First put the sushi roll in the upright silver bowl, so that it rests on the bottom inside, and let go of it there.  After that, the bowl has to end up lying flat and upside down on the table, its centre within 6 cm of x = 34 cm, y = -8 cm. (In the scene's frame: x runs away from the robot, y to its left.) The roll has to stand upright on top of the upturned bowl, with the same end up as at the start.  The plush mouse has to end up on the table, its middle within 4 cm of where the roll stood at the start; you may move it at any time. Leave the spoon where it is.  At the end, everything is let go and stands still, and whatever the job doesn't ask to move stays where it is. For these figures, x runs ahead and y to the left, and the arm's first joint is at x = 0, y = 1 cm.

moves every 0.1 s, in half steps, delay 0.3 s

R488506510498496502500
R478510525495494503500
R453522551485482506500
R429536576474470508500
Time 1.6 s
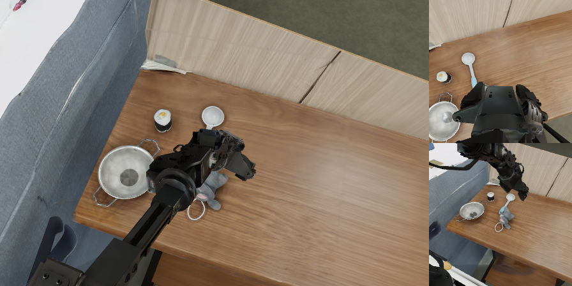C565 R503693328529586542417500556056

R414540598470458511500
R405546601461450514500
R410546599464454513500
R414548594468458513500
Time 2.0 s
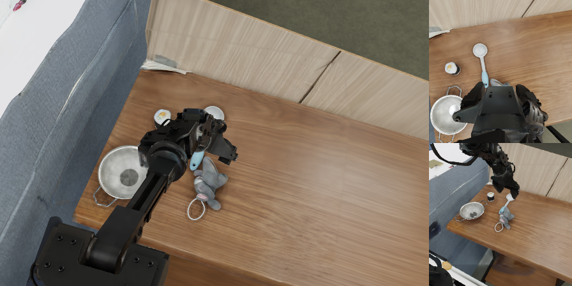C565 R493699337519593531410504544056

R430548574476466510500
R446548558485478508500
R469538532489486506500
R487528516497492504500
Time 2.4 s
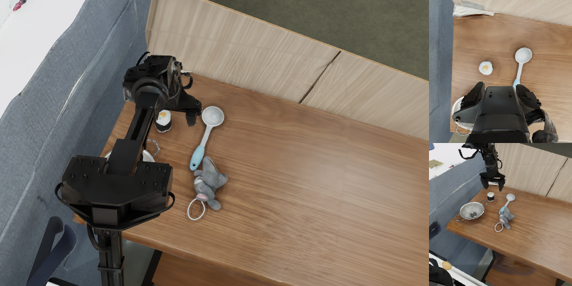C565 R478708353504600508401503513056

R493514509
R494502511
R494496511
R496496512
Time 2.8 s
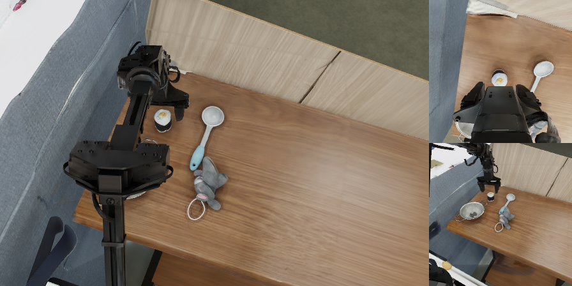C565 R473715357501600500400501505056

R496496512
R497498508
R497498504
hold
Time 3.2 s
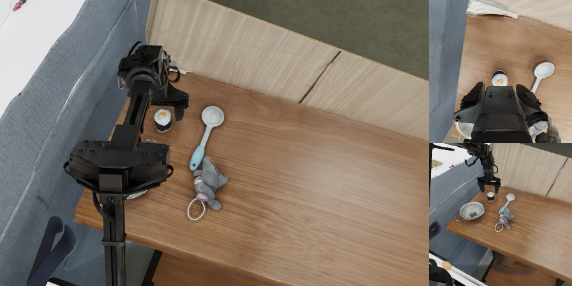C565 R473715358501600501400501505056

hold
R500510502
R502520502
R502534502
R501542504
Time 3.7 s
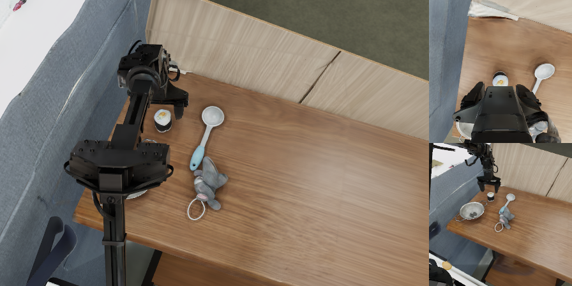C565 R473715359501600501400501505056

R502534502
R504524501
R504510501500500500460
R502502502500500500460
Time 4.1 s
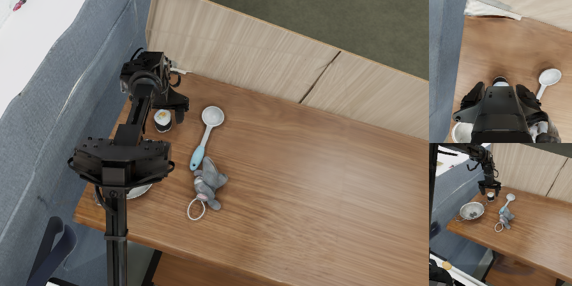C565 R473721359501600501400500504056

R500500502500500500460
R502502500500500500477
R502502498500502500481
R502500498500502500481
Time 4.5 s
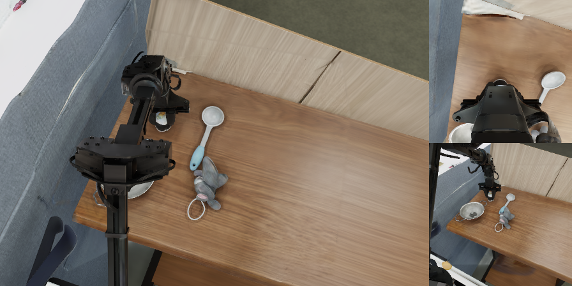C565 R473723359501600501400500504023

R500500500500500500481
R500488498
R500474498
R492448485500498500490
R485428467498496500490
R468432432500490500490
R452464391496484499490
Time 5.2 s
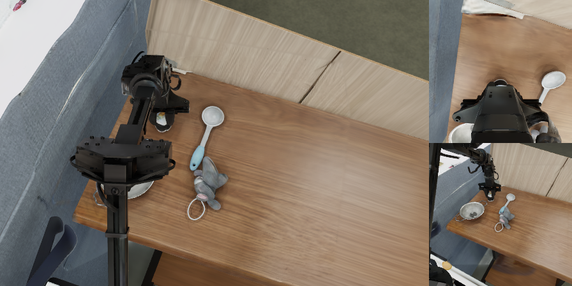C565 R473723359500600501400500504021

R447492384494482499490
R452498395496484499490
R467512416496488499490
R476522433496490499490
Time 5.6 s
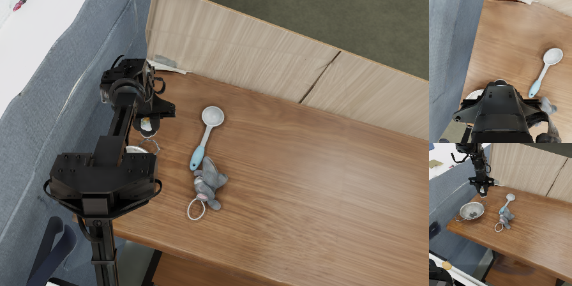C565 R468711350500600503400500499021

R488528458494494499490
R498528471494496499490
R501518480
R501514478494500497490
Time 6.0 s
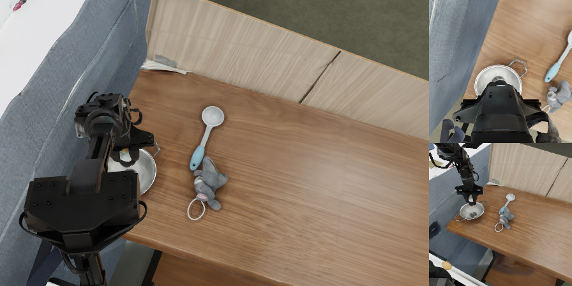C565 R459712336499600504401499490021

R503510480494500497490
R501510480494498499490
R503510480494498499490
R503508480494500499490
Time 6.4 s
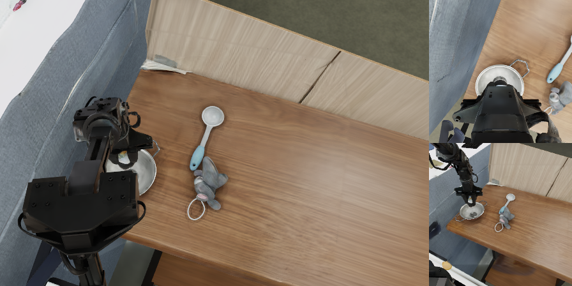C565 R459713336499600506401499489021

R502506486
R501504492
R501502496
hold
hold
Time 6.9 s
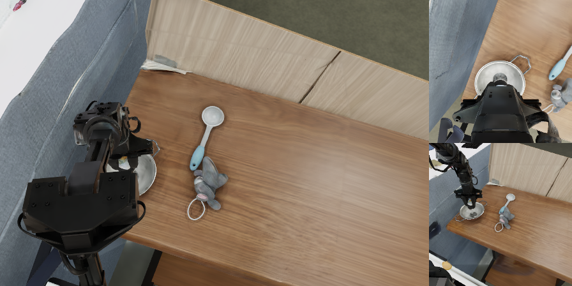C565 R459714334499600503401499489021

R501512496
R500520498
R500534498
R501548494
R501538492
R501522494
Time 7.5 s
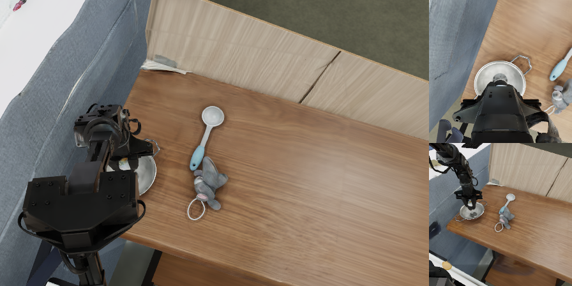C565 R459716334499600505401499489021

R500510500
R500510498
R500506500500500500526
R500504500500500500526
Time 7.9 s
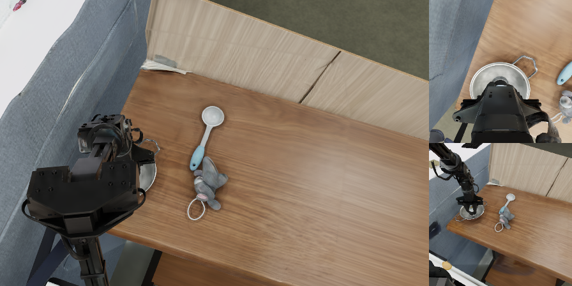C565 R459722333499600504401499489021

R500504500500500500519
hold
hold
hold
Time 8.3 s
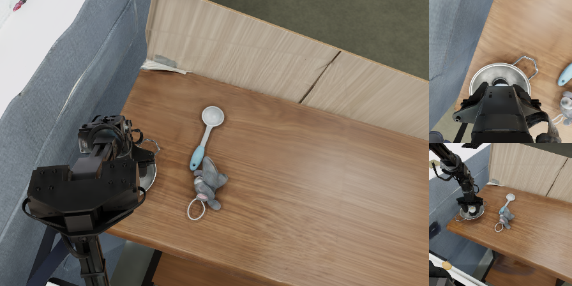C565 R459722333499600504401499489043

hold
R500486500
R500470500
R519442497500506500500
R540420492500512500500
R580434490502524498512
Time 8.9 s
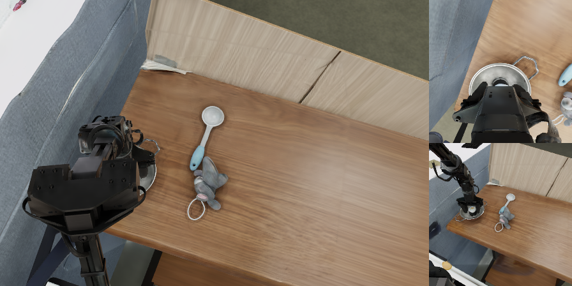C565 R459722333499600503401499489045

R620462484502536498512
R629484478500538500506
R621494477498536500500
R594506480498528500500
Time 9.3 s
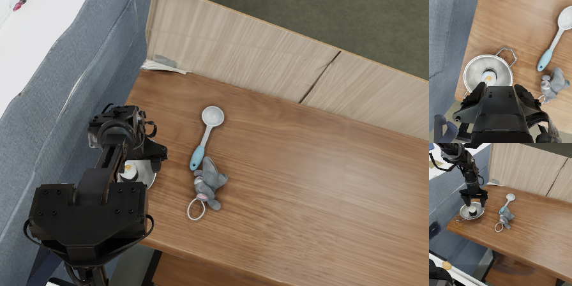C565 R469712331499600503400500499053

R570516483500520502500
R538520492500512500500
R514524498500508500500
R502516498
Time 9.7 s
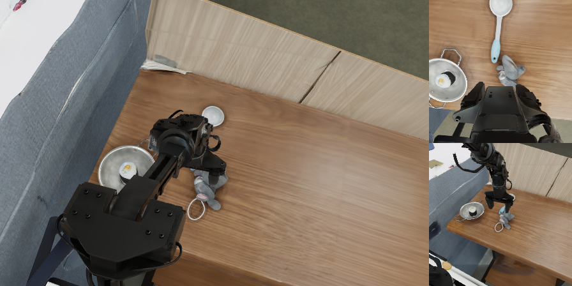C565 R490711327501600503402500519056

R502504498
hold
hold
R498510500
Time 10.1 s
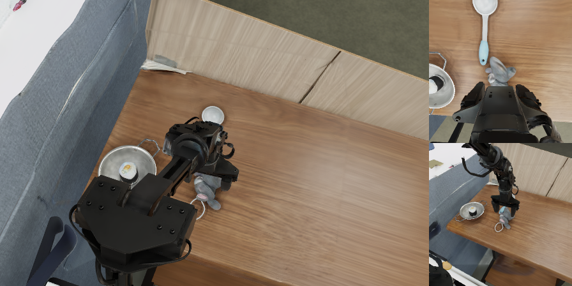C565 R493714327501600503403501523056

R496522499
R495540495
R493548495
R493538495
R493526495
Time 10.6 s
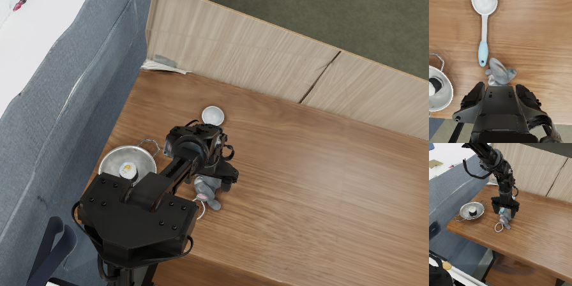C565 R493717327502600504403501523056

R496512499500502500494
R498504500500502500494
R498500500500500500488
R498500500500500500488
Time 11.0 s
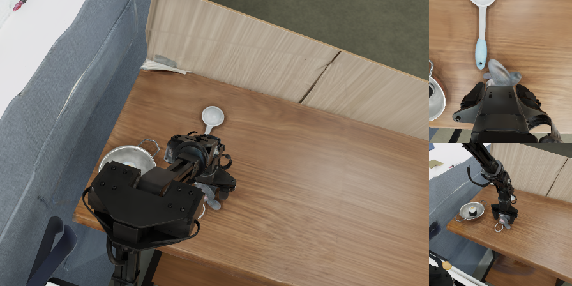C565 R493724326501600504403501523055

R498500500500502502488
R500500502500502500488
R500500500500500500488
R500500500500500500488
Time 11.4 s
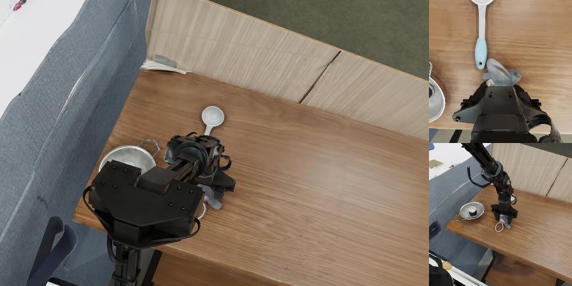C565 R492724326501600503403500524041

R500500502500500500494
R500500500500500500494
R500486500500500500494
R500470502500500500504
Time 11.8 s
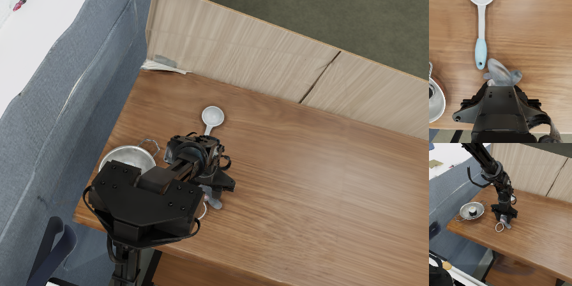C565 R492724326501600504403500524034

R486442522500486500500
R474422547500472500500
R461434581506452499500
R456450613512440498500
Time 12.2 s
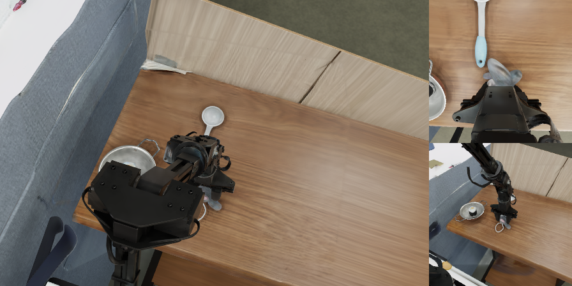C565 R491723324500600500403500523034

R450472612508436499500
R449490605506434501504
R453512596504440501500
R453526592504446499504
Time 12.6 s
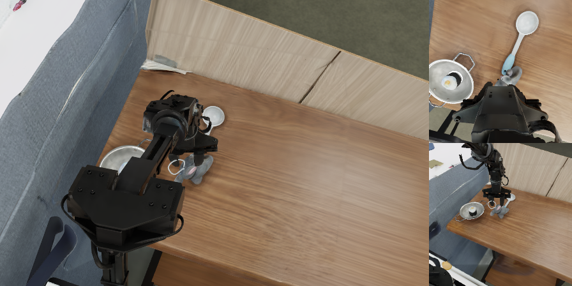C565 R485713335500600500400500495029

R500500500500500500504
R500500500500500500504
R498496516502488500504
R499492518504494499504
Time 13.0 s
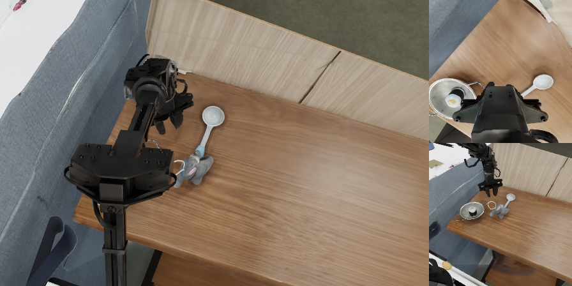C565 R475717352499600499412498453021

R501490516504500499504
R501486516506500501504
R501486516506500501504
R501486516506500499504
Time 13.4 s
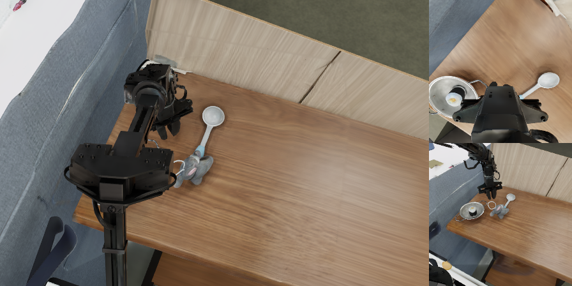C565 R476718350499600497412497452012

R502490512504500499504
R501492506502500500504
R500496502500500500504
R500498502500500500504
